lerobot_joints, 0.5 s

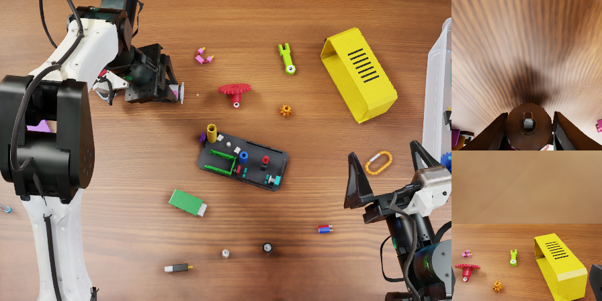R joints 2 1 0 1 -10 4, 242 -212 202, 98 20 0, 20 -98 -9, 95. L joints -7 132 97 -53 29 -93, 428 120 23, -2 -49 -87, 100 -6 1, 30. Camera 19 35 906, 31 -2 -95, -1 -100 1
{"right_j1.pos": 1.9, "right_j2.pos": 1.0, "right_j3.pos": 0.4, "right_j4.pos": 1.1, "right_j5.pos": -10.1, "right_j6.pos": 4.1, "right_grip.pos": 100, "left_j1.pos": -7.2, "left_j2.pos": 131.8, "left_j3.pos": 97.1, "left_j4.pos": -53.2, "left_j5.pos": 28.9, "left_j6.pos": -92.9, "left_grip.pos": 31}

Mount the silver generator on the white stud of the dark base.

{"right_j1.pos": 1.9, "right_j2.pos": 1.0, "right_j3.pos": 0.4, "right_j4.pos": 1.1, "right_j5.pos": -10.1, "right_j6.pos": 4.1, "right_grip.pos": 100, "left_j1.pos": -11.3, "left_j2.pos": 120.6, "left_j3.pos": 85.0, "left_j4.pos": -42.0, "left_j5.pos": 17.8, "left_j6.pos": -78.2, "left_grip.pos": 0}
